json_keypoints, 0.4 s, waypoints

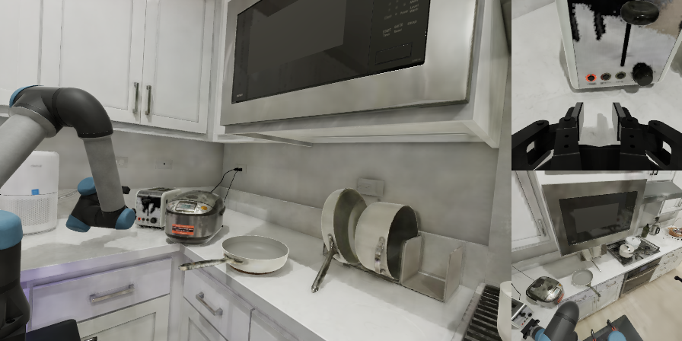R 426 537 84, 66 48 -57, 59 -81 0, 29. Camera 60 -701 386, 68 73 -4, 73 -68 7
{"arm": {"points": [346.5, 478.9, 152.4, 411.1, 556.9, 83.6, 440.3, 517.0, 83.5]}}

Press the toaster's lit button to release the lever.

{"arm": {"points": [317.3, 444.7, 197.5, 368.7, 543.7, 133.0, 425.7, 469.5, 132.4]}}
